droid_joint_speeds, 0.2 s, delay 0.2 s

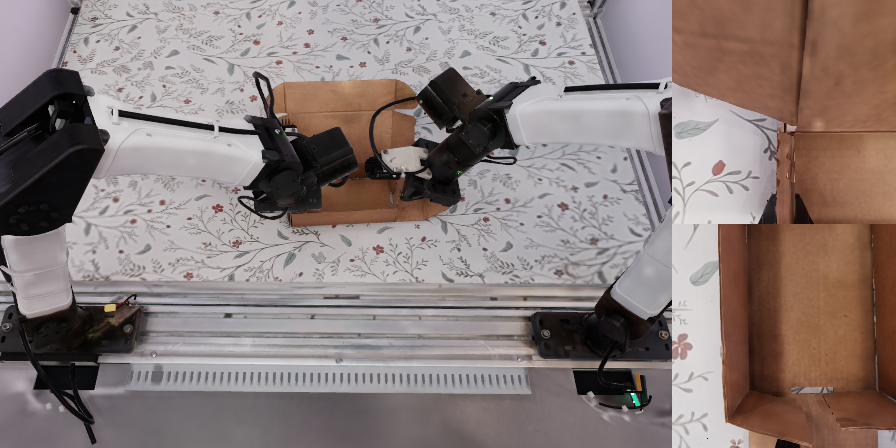R joints 42 103 59 -31 -21 -49, 227 -116 43, -4 43 -90, 100 6 -1, 0. L joints -63 114 73 -41 -22 -66, 230 82 36, 41 3 -91, 6 -100 -1, 8. Camera -179 13 750, 45 -1 -90, 1 -100 2

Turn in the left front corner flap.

[-0.22, -0.14, 0.11, -0.33, -0.08, -0.22, 1.00, 0.00, 0.00, 0.00, 0.00, 0.00, 0.00, 0.93]
